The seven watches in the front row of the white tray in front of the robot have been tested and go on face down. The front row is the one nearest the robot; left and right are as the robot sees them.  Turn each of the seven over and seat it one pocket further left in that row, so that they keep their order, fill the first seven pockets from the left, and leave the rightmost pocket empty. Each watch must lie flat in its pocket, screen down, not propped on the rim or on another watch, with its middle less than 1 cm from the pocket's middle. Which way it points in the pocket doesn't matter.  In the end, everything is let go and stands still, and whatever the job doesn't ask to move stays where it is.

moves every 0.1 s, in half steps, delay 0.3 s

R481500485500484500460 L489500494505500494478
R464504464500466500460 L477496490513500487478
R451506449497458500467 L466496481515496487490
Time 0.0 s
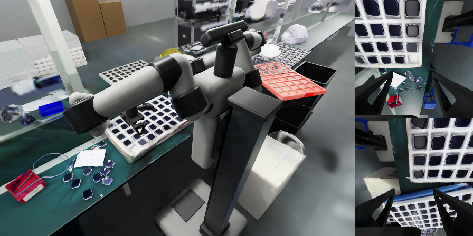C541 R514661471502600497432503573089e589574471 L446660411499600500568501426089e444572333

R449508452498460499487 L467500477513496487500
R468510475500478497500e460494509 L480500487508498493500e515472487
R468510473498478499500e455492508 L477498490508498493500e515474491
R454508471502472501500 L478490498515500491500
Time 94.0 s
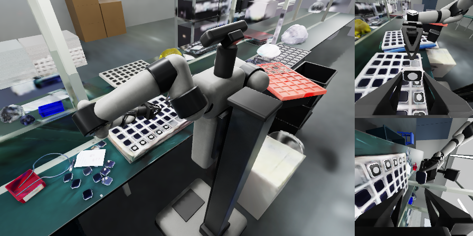C541 R487654459432532434478405477049e588626462 L473653446567541562568498427043e440583344

R530498516517492491500 L515508514488502519490
R543504523521490486500 L520524513477500526490
R553510536528490481500 L528524519477500530490
R553512536528490481500e518440516 L536518523478502528490
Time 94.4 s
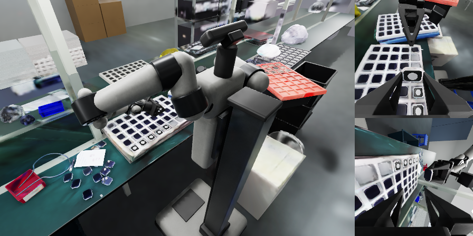C541 R495657466437547438469412465049e593616466 L477656448559560554568498427043e440578349

R551516529528490481500e516440515 L532524520475500529490
R545510527526492483500 L532524520475500529490
R542510525526492483500 L535526520475502529490
R542514525528492481500 L532528517475502529490e515524588
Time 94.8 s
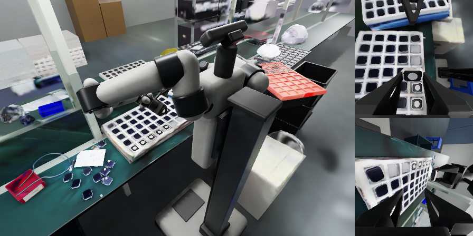C541 R507662475449567446458426448049e596608468 L481663451543581540569499427043e441577361

R537516524528490481500 L526530518475500529490e522530588
R534516521528490481500 L530528521475500526490
R528512517526490483500e502454507 L529528518476500524490
R527510514525490481500e499452507 L529526515480500522490
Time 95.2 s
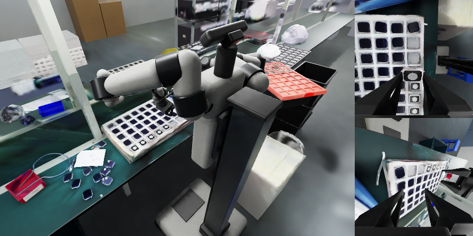C541 R516666482461581457450442436049e598600470 L487669453524595521568500427043e444579378

R523506516528492481500 L523526513484500518490
R516504518529492482500 L520528510486500515490
R513506505525490481500 L513528505489500511490
R509504502524490483500 L513528500491500508490
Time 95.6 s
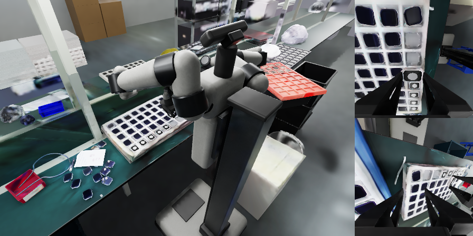C541 R524671487476593473444463425049e599594470 L491674455507600506568500427043e451584393

R498496496513492493500 L507518498495500503490
R495494493509494495500 L503516500
R497498495513494493500 L500518500
R495498496513492493500 L500520500
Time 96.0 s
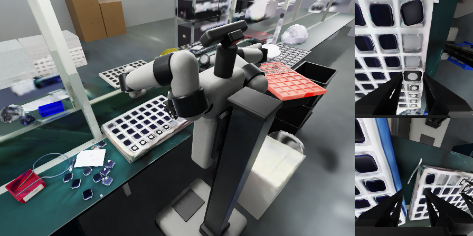C541 R528673490488598486443482420049e598591471 L493678456500600500568500427043e456588400

R491494493507494498500 L503512500e506496505
R490494490507494498500 L503510502e505494507
R495496491508494496500 L499510504
R492496491508494496500 L498510506
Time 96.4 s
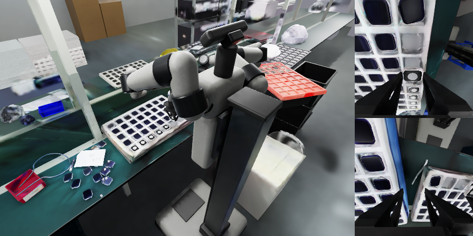C541 R529674491495600493443492418049e598590471 L493681456501600499568499427043e456589401

R489494491506494499500 L499510502
R487494490506494499500 L499508502
R487496490507494498500 L500510503
R486494489503494500500 L500510503
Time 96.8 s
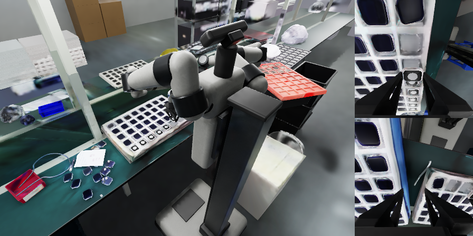C541 R530675492499600498444498417049e597590471 L493683456500600499568499427043e457588401

R486492489e496490502 L500506503
R489492491e497488500 L500504503
R490492497 L500504503
R490492500 L500504503
